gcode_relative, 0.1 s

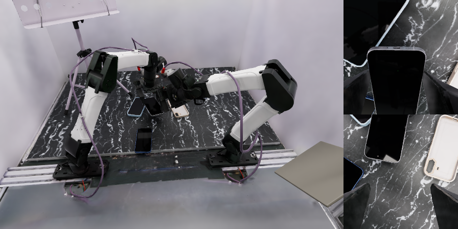R 228 -64 133, 69 40 -60, 50 -86 1, 84. L 353 28 65, 24 14 -96, 35 -93 -5, 71. Camera -503 -10 719, 75 -6 -66, -9 -100 0

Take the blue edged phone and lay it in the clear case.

T1 G91 G1 X-1.9 Y12.5 Z0.5 A0.1 B-0.1 C-1.2 S85.1
T2 G91 G1 X-0.1 Y-0.3 Z0.6 A0.0 B0.0 C0.0 S54.7
